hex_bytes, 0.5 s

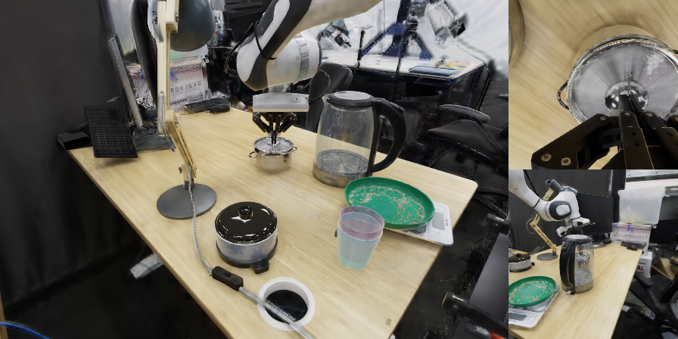R 53 318 762, 0 98 22, -100 -1 2, 4. Camera 406, -1 49 87, 100 2 0

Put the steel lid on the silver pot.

81B80084A800800800FFF
